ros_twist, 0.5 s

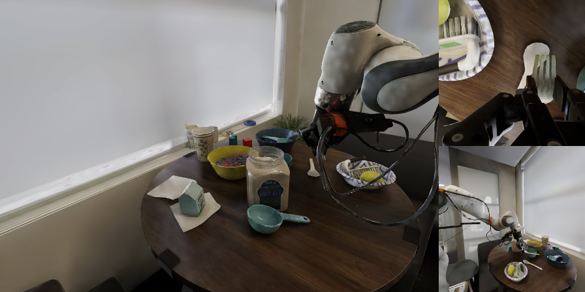R 533 -3 99, 22 -25 -94, 73 69 -2, 24. Camera 293 622 393, 68 -62 -38, -70 -71 -8

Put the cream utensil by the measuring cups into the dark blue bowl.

twist: {linear: {x: 0.106, y: -0.044, z: 0.008}, angular: {x: -0.05, y: -0.05, z: -0.13}}
gripper: {position: 0.000}
